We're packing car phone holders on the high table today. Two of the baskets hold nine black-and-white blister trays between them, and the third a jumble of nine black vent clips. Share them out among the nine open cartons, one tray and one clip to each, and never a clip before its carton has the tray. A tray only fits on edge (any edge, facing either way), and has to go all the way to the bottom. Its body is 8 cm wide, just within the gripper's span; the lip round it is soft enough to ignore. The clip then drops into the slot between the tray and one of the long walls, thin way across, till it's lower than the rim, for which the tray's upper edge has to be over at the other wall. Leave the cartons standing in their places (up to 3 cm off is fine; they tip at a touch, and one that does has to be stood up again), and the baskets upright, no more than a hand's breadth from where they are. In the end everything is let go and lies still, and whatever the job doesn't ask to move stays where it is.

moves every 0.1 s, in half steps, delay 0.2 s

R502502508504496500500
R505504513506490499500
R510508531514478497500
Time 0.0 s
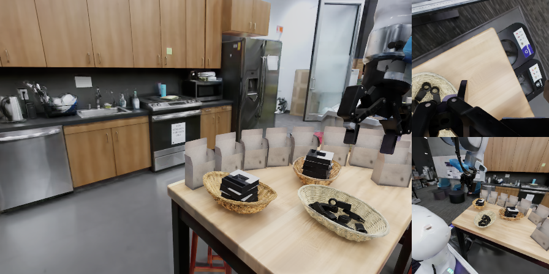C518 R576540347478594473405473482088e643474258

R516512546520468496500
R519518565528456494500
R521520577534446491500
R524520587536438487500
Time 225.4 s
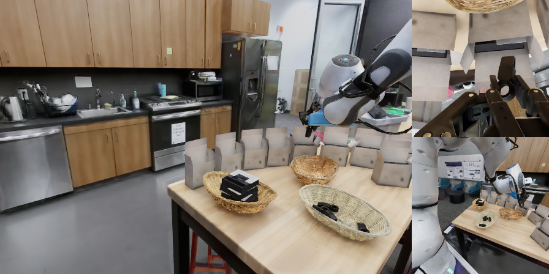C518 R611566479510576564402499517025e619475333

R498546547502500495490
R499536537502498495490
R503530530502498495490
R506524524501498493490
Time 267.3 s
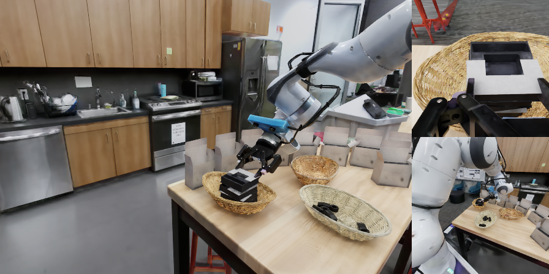C518 R532582409439557445434501575073e609486347

R552432572557484497490
R557436585568480495490
R561442592573476493490
R563442596574474490490
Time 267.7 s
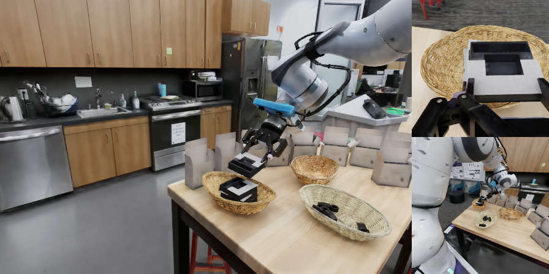C518 R541570420445573459428484568073e611480340

R561442597575472487490
R561442597574468485490
R561442597573466484490
R562440599569464481490
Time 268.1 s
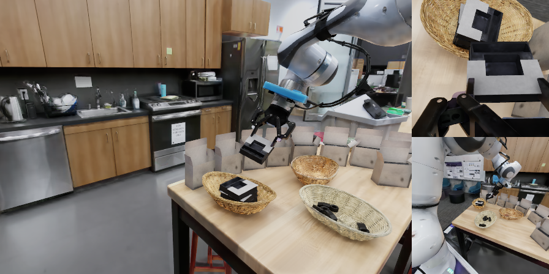C518 R550562433454586479420470553073e612476334

R562440599568464479490
R563446600566464476490
R560454599566462471490
R560472599564462468490
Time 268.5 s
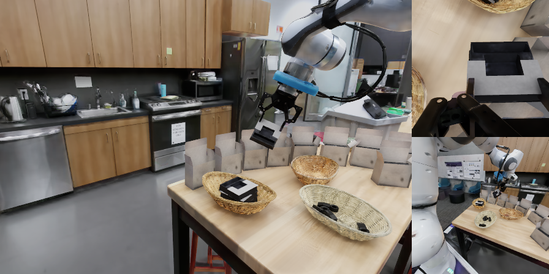C518 R561551449467594507409467526073e613473330

R559490598563462466490
R558518591558462464490
R560536586555462464490
R551546575547466466490
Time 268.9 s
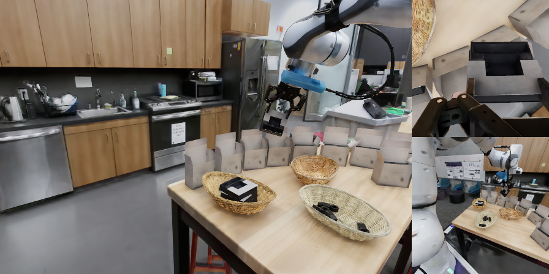C518 R570547463479593529403477506073e613473329

R542550566542470468490
R527542551531476474490
R518534538525480480490
R506520524516484487490
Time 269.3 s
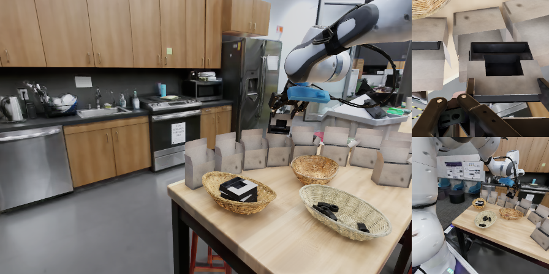C518 R578553473490588546401493491073e613474330

R501510515511486492490
R496504509508488494490
R495504507506490494490
R496506505504490495490
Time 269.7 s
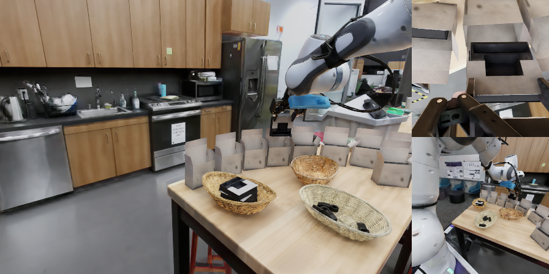C518 R579555475492586551401498488073e613474332

R496506505505490497490
R498506505504492498490
R497506504
R499504503
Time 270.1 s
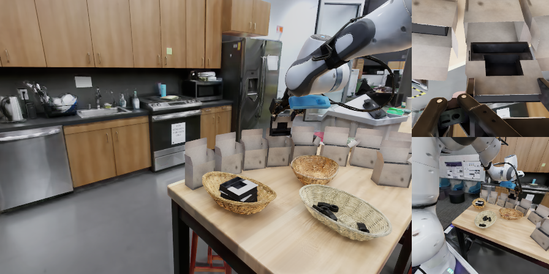C518 R579555475492585552401500485073e613474332

hold
hold
hold
hold
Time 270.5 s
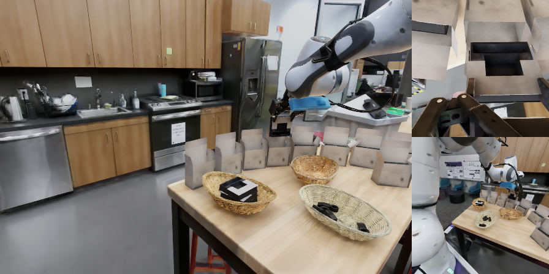C518 R579556476492585552401500483073e613475332

R497508511497500504490
R492518520496498505490
R490536528495496507490
R487548534495494507490
R489554531497496506490
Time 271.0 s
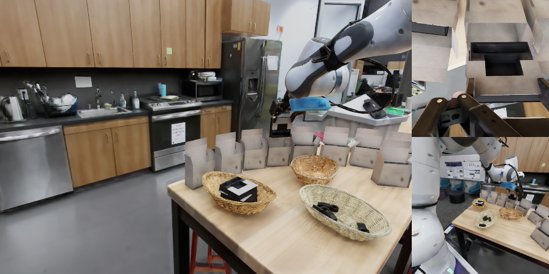C518 R579558476490586551402499483073e613476334

R490556524
R490554515
R489550508
R490546503
